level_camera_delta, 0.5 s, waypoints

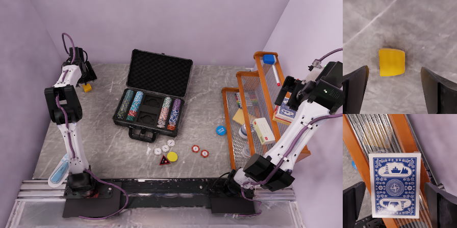R 461 607 419, 26 77 58, 91 1 -42, 80. L -433 893 741, -28 81 51, 87 -1 50, 71. Camera 951, 4 85 52, 100 -4 0

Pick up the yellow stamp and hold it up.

R500499500500500500499 L496533502498499500499
